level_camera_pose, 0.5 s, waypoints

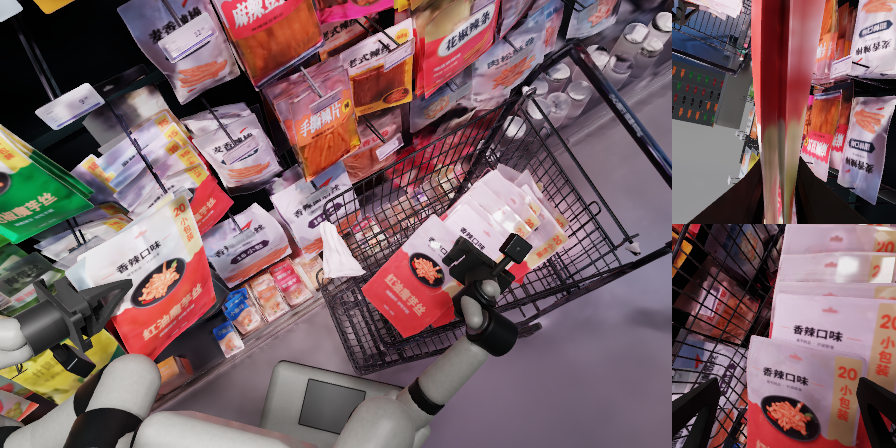R 177 991 296, 7 66 74, 75 46 -48, 85. L -377 651 167, 58 52 63, -80 22 55, 17. Camera 1954, -10 93 35, 99 11 0
R544748324507566574575546452085 L406663292558552563420522555017

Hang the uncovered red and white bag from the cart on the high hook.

R545771325492585553569543441085 L406663292558552563420522555010
